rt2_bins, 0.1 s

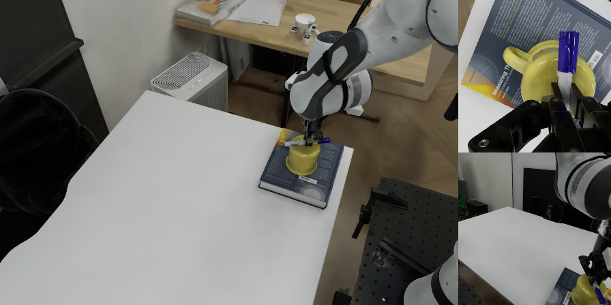R 381 -356 151, 0 0 -100, -48 87 0, 15. Camera 297 411 962, 26 -60 -76, -92 -40 0

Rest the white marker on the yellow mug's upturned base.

0 128 128 128 128 128 128 255
